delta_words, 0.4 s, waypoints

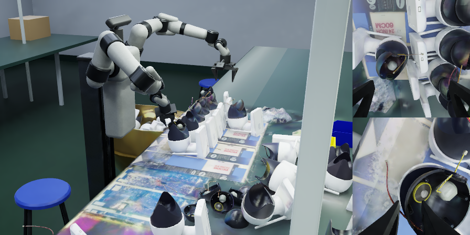R -37 718 1881, 17 92 35, 97 -21 9, 26. L 261 565 2152, 0 100 0, -93 0 37, 88. Camera 869, 0 34 94, 100 0 0

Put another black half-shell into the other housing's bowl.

R left 3 up 22 near 6 tipleft 1 open 1 L right 0 tipaway 0 open 1
